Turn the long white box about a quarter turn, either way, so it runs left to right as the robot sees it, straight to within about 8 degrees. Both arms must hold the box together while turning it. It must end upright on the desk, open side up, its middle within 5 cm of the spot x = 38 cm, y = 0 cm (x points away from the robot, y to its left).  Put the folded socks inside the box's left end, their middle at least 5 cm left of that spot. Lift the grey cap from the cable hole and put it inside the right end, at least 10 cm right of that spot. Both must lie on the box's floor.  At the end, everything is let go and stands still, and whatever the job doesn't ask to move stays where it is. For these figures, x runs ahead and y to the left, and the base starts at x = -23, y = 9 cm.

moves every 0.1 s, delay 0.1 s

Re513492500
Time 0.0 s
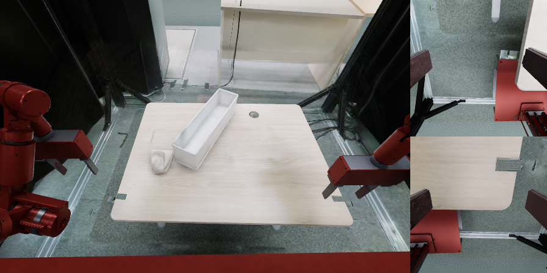C548 R606642315501600498600499500094e635611281 L400638334500600500600500500094e396612292 E500548

Re525483501 L497498502
R502500499e529478501 L497498502
R502500498e527477501 L499499501
R503500499e526475501
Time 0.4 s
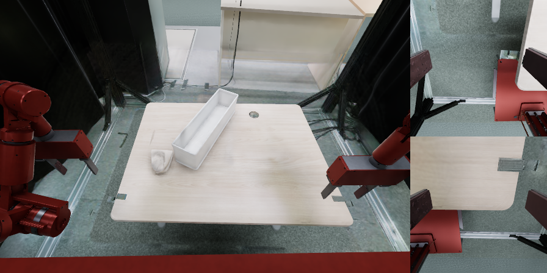C548 R605642315501600498600499500094e642605282 L400638334500600500600500500094e396612292 E500548

R503500499e524474502
R503498502e527468502
R503499501e528464501
R502500498e528461501
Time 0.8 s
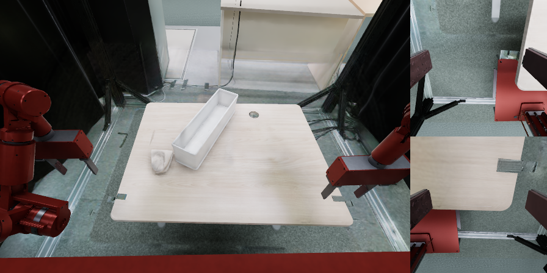C548 R605642315502600498600498502094e649598283 L400638334500600500600500500094e396612292 E500548

R502500496e524460499
R501501496498503501500e519461494
R501500495498502501500e515462493
R501500496e513462492
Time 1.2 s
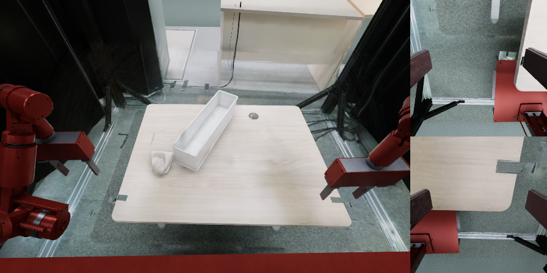C549 R602645311502600498600498501094e652588278 L397640331501600500600499500094e392612287 E500548

R501503497e511464493
R500505498e509467494 L499504500
R501507498e507470494 L499507500
R501508498e505477495 L500508499
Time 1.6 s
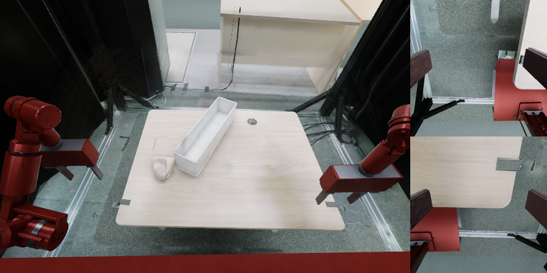C549 R598656315502600498600498502094e652590282 L394651334501600500600499501094e388619285 E500548

R501509499 L500508499
R501510499 L500510500
R500510499 L500510500
R500508499 L500508500
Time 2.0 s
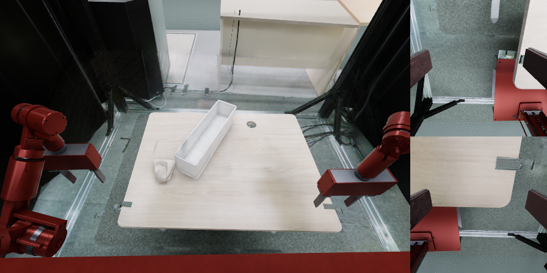C549 R606660318502600497600498503094e661588285 L401655334501600500600499503094e396620282 E500548

R500505500 L500505500
R500503500 L500503500
hold
hold
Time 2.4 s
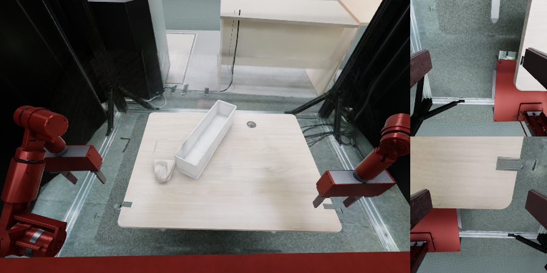C549 R606661318502600498600498503094e661588285 L401657334501600500600499503094e396621281 E500548

hold
B504497503
B508493506
B511490509
B513487510
B514487510
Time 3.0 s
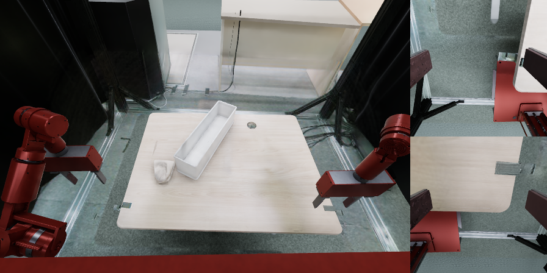C549 R606661318502600498600498503094e661588286 L401657334501600500600499503094e396621281 E500548

B514487511
B514487511
B514487511
B513487511
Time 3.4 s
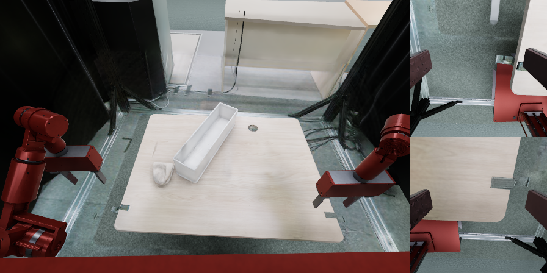C548 R604661319502600498600498501094e658588285 L399656339501600500600499501094e392620287 E500548

B513487511
B513487511
B514487511
B514487511
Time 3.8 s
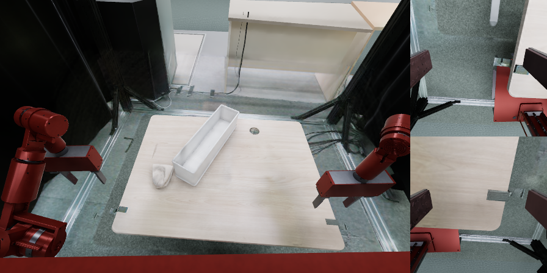C549 R604662315502600498600498501094e658589281 L399657335501600500600499501094e393621283 E500548

B514486510
B514486511
B514486511
B514487511
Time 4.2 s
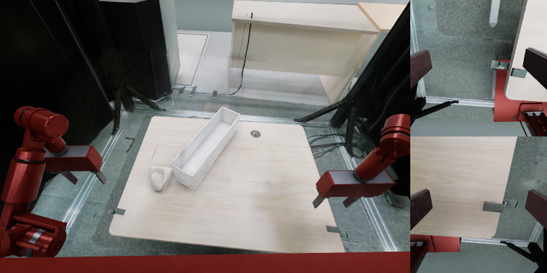C549 R604661315502600498600498501094e658588281 L399657335501600500600499501094e393621283 E500548

B513487511
B513487510
B513487511
B514487511
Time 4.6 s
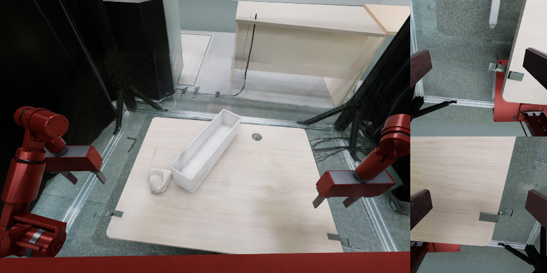C548 R604660315502600498600498501094e659587281 L399656334501600500600499501094e393620281 E500548

B514487511
B514487511
B514487511
B513487511
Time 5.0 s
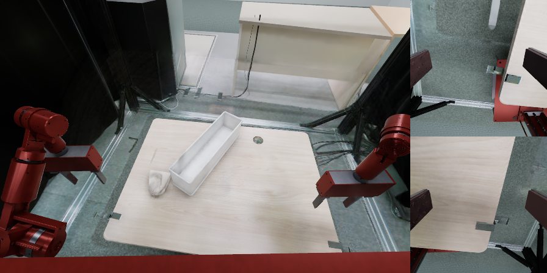C548 R604659316502600498600498501094e659586283 L399654335501600500600499502094e393618283 E500548

B513486511
B513486511
B514486510
B514487510
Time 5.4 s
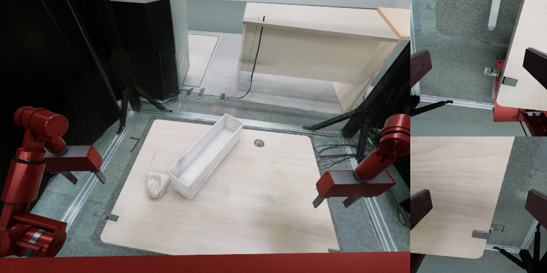C549 R604661315502600498600498501094e658588282 L399657334501600500600499501094e393621282 E500548

B514487511
B514487511
B513487511
B513487511
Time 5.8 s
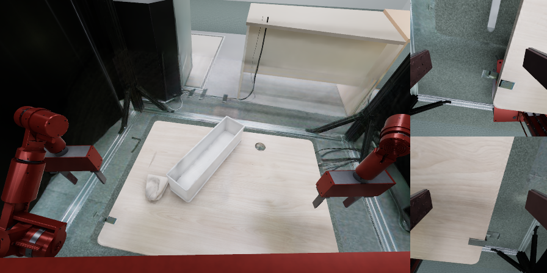C549 R600663312502600498600498502094e655590279 L395659330501600500600499502094e389623277 E500548

B513487511
B514487511
B514486511
B514486511
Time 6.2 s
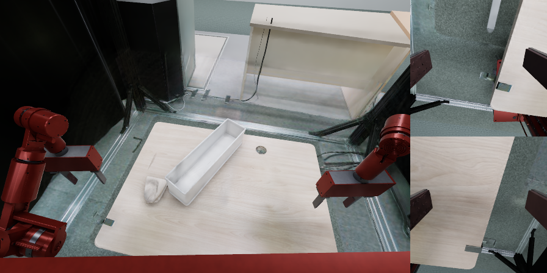C548 R601661312502600498600498500094e655588277 L396657333501600500600499500094e389621280 E500548

B514486511
B513487510
B513487510
B513487511
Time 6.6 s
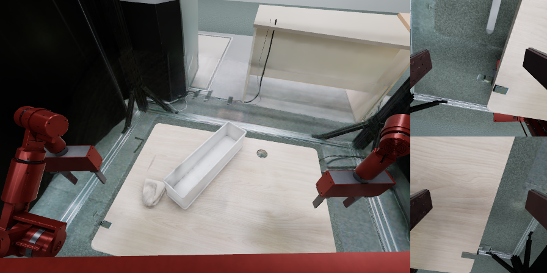C549 R603662315502600498600498502094e658589281 L398657333501600500600499502094e392621280 E500548

B514487511
B514487511
B514487511
B513487511
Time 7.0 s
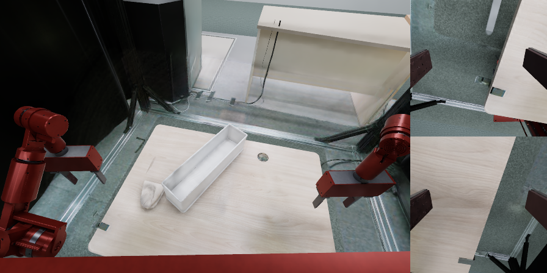C548 R603660316502600498600498501094e658587282 L399655335501600500600499501094e392619282 E500548

B513486511
B513486510
B514486511
B514487511
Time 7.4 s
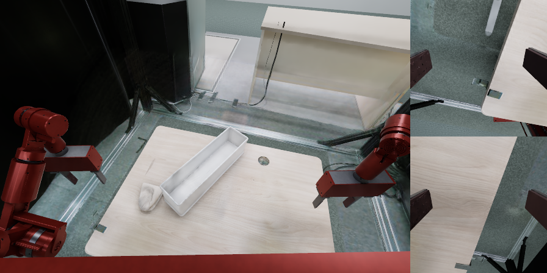C549 R605663311502600498600498501094e659590277 L400659330501600500600499501094e393623278 E500548

B514487511
B513487511
B513487511
B513486511
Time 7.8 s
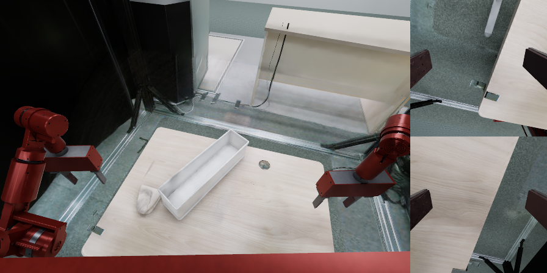C549 R605662316502600498600498502094e660589283 L400658333501600500600499502094e395622280 E500548

B513486511
B514486510
B514487510
B514487511
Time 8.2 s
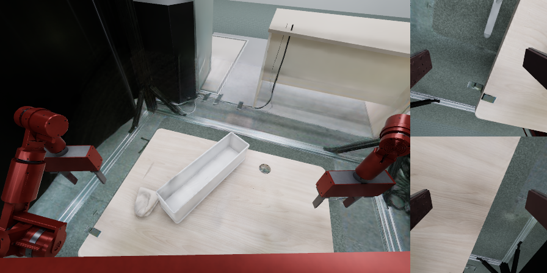C548 R605661317502600498600498502094e660588283 L400656335501600500600499502094e394620283 E500548

B513487511
B513487511
B513487511
B513487511
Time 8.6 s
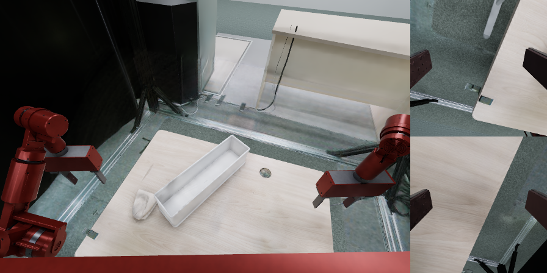C549 R605660313502600498600498501094e659587279 L400656334501600500600499501094e394620281 E500548

B514487511
B514486511
B514486511
B513486510
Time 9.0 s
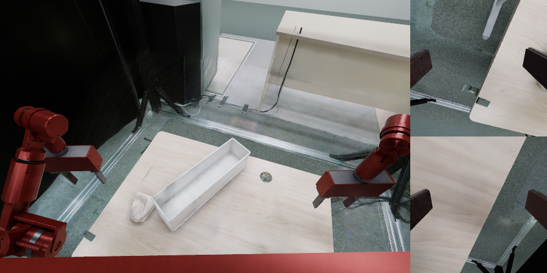C549 R606664314502600498600498502094e661591281 L401660332501600500600499502094e395624279 E500548

B510490507
B506494504
hold
hold
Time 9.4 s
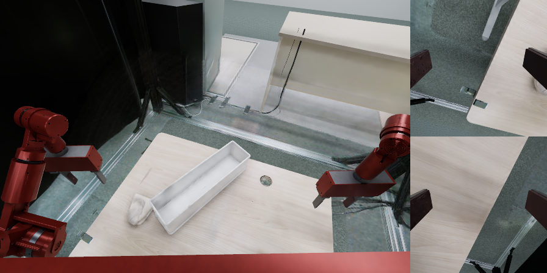C549 R602662315502600498600498501094e656589280 L397658335501600500600499501094e391622283 E500548

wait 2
R500499501e500500500
R498499504501498500500e499500502
R496499508502496500500e497501504
R494498513502494500500e494502506
R491496517502491501500e492503509
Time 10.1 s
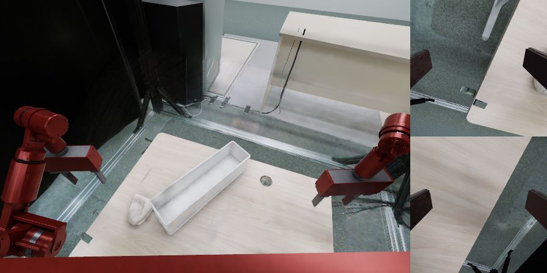C549 R601662317502600500600498504094e655590281 L397658335501600500600499501094e391622283 E500548

R489495519503490501500e490503511
R487495522504489500500e488504512
R484494524504486500500e485505515
R482493526503485500500e483505516
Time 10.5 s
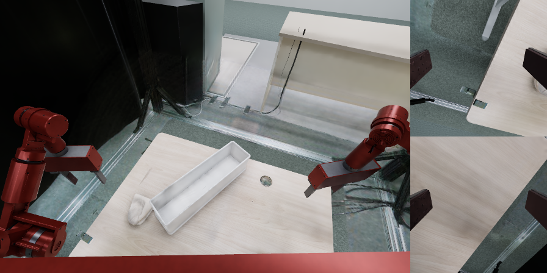C549 R596660326500600505598499521094e651591286 L397658335501600500600499501094e391622283 E500548

R480492527503484500500e481505516
R477492527504483501500e480505516
R475492527504482501500e478506516
R474491527504481500500e475506516
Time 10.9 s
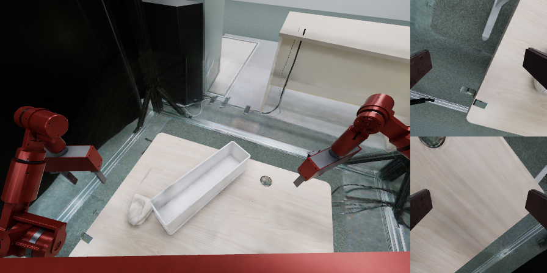C549 R587657338498599510590497544094e642593293 L397658335501600500600499501094e391622283 E500548

R472490525504480500500e473506517
R469491523503480500500e471506516
R468492521503480500500e469506516
R466491519502479500500e468505514
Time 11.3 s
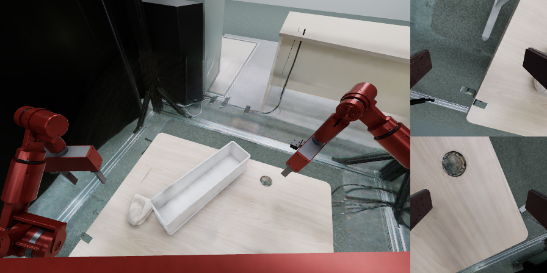C549 R575653348495599515572493569094e631596299 L397658335501600500600499501094e391622283 E500548

R466492516502479500500e466505514
R465493513501478500500e466505512
R465495510501478499500e465504510
R463495507500478500500e464504509
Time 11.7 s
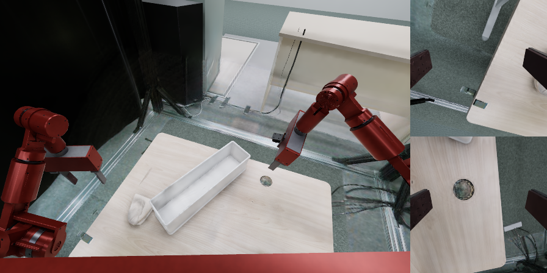C549 R561650355491598515546491588094e617598304 L397658335501600500600499501094e391622283 E500548

R463496504499478500500e464503507
R464497500499478500500e465503505
R464498497499478501500e466503503
R464500494498479501500e466503501
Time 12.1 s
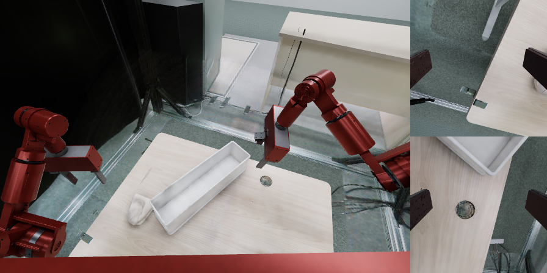C549 R546649356487598511514491599094e602599307 L397658335501600500600499501094e391622283 E500548

R465501491498479501500e466502500
R466501488498479501500e468501499
R468501486497479501500e469500498
R469502484497480501500e469500497
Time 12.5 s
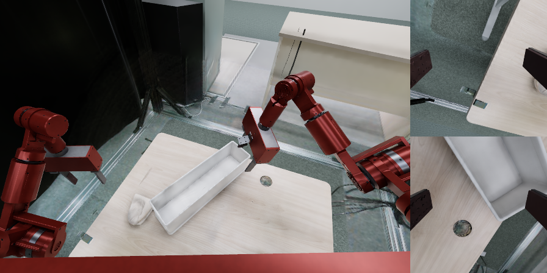C549 R533649353484599505486493599094e590600307 L397658335501600500600499501094e391622283 E500548

R471502483497481501500e472500496
R473502483497482502500e474499496
R475502482497483502500e476499495
R478502482497484501500e478499495
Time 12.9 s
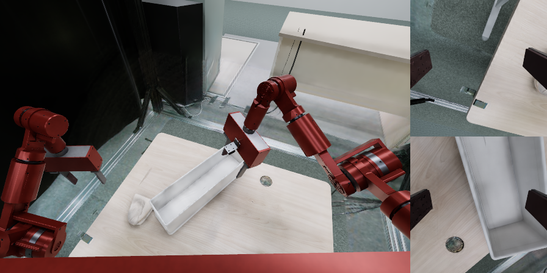C549 R520650345482598495455496589094e577600305 L397658335501600500600499501094e391622283 E500548

R480502483497486501500e481498495
R483502484497488502500e484499495
R486501486497490502500e487499496
R489501489498492501500e489499497
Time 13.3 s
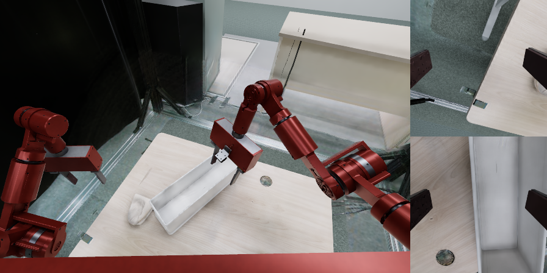C549 R512651338482598487438499578094e570600303 L397658335501600500600499501094e391622283 E500548

R493500492499494500500e492499497
R496500495499497500500e496499498
R498500498e499500499
hold
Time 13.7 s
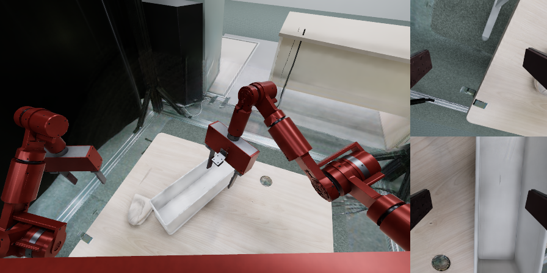C549 R510652336483597485433500574094e567599302 L397658335501600500600499501094e391622283 E500548

hold
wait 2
L507499499500503500500e503500501
L526500498499510500500e511500503
L549500494498519499500e521500505
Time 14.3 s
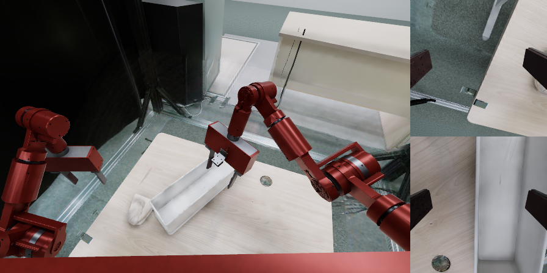C549 R510652335483597484433500574094e567599302 L399658335500600500600500497094e392622283 E500548

L567497489498526499500e530499507
L577493484499531499500e536497507
L579490481500533500500e539496507
L574487478501531500500e538494506
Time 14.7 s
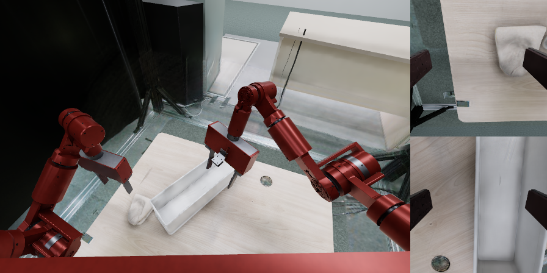C549 R510652335483597484433500574094e567599302 L427657329500600497591499458094e404622285 E500548

L563486478501528500500e534493504
L547488481502522500500e527494502
L528492488502513500500e516496501
L511497495500505500500e506498501
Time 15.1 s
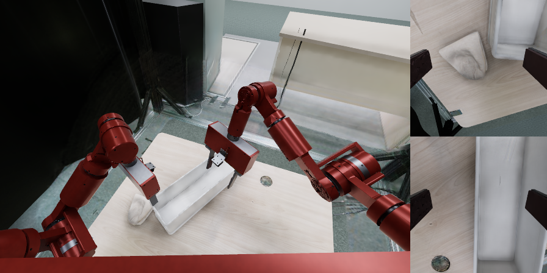C549 R510652335483597484433500574094e567599302 L451652321499600499570500428094e416620287 E500548

L502499500
hold
hold
hold
